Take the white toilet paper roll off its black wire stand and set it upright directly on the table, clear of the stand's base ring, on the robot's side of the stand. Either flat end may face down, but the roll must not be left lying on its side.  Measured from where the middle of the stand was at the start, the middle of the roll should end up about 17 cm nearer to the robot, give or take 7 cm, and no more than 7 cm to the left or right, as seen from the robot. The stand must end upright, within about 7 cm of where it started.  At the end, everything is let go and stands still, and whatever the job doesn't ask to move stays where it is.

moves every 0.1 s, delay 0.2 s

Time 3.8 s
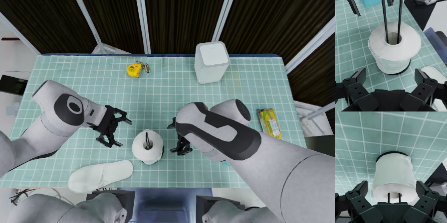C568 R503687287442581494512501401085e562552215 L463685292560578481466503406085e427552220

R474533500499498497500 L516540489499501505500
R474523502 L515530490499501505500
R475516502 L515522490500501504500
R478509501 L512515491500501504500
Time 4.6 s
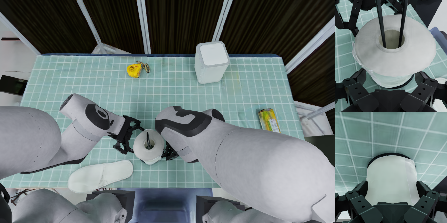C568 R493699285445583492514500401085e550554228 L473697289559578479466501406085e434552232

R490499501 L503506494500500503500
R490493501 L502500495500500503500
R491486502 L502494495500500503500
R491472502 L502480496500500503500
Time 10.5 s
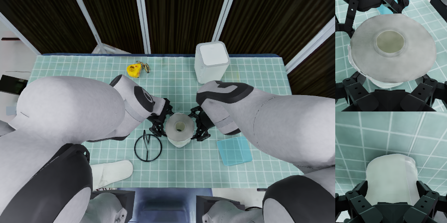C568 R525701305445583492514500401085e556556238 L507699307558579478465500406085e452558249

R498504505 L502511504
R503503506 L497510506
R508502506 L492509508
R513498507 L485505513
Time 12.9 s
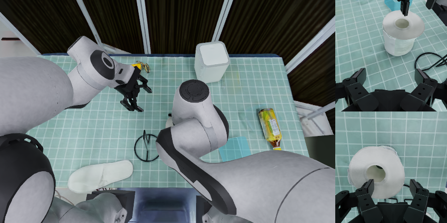C568 R515678295499600499500499400064e561551207 L480677327557580479466500406085e441555244

R501497500
R500498499
R500498499
hold
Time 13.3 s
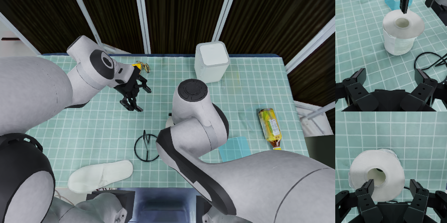C568 R516678296500600499500499400064e561551207 L480677327557580479466500406085e440555244

hold
hold
hold
hold
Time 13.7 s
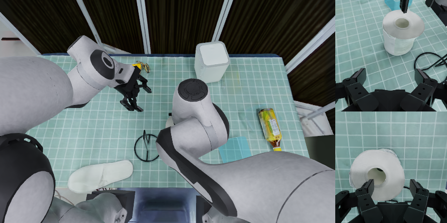C568 R516677296500600499500499400064e561551206 L480677327557580479466500406085e440555244

hold
R500509497
R500517495
R500529495
R499538498
R497543501
R497545504
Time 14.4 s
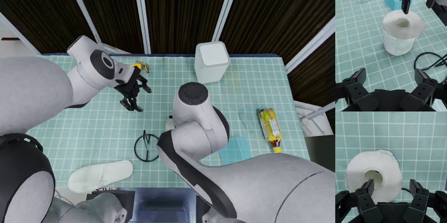C568 R517681293500600500500500400064e560551208 L480677327557580479466500406085e440555244

R496541506
R496537507
R496531507
R497526507
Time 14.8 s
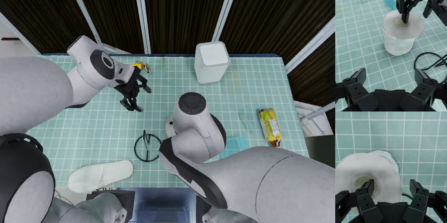C568 R517690293500600500500500400064e558551214 L480677327557580479466500406085e440555244

R497519507501500500460
R497514507501500500460
R497511506501500501460
R497510505500500501460
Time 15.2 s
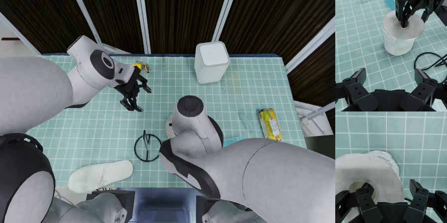C568 R517694293501600500500500400049e556552218 L480677327557580479466500406085e440555244

R498510504500500501464
R498510504500500501467
R498510504500500501467
R498510504500500501467
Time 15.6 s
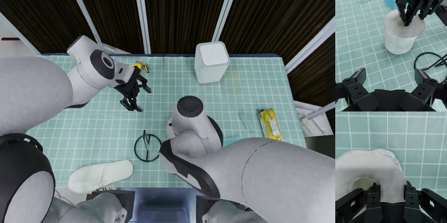C568 R516694293500600500500500400033e556552219 L480677327557580479466500406085e440555244

R498509504
R498509504
R498509504
R498509504
R498509504
R498509503
R498506503
R498503503
R497495503
R497487502
R498478501
R498470499
R498468497
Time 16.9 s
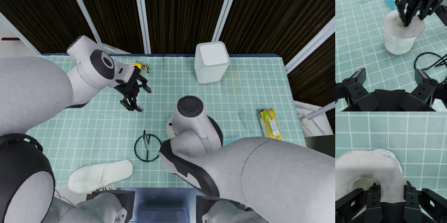C568 R516694294500600500500500400032e556552218 L480677327557580479466500406085e440555244

R498468495
R498474495
R498481495
R498487495
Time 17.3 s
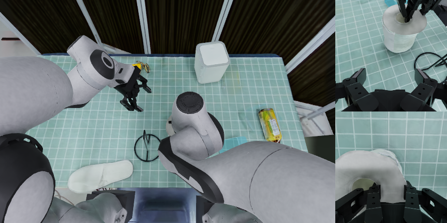C568 R516688294501600500500500400032e557551214 L480677327557580479466500406085e440555244

R498490494
R498492494
R498492495
R498493496
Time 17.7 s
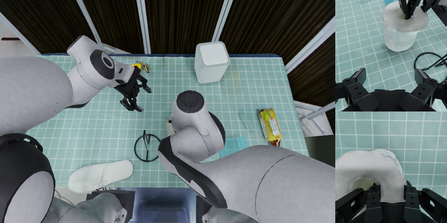C568 R516687293501600500500500400032e558551212 L480677327557580479466500406085e440555244

R499495497
R499498498
hold
R499502499
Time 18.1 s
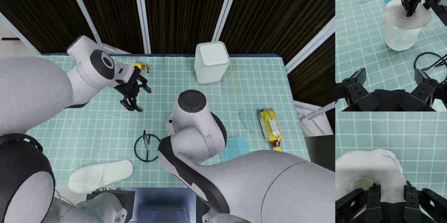C568 R516685293500600500500500400032e559551209 L480677327557580479466500406085e440555244

R499502500
R500502501
R500501502
R500501502
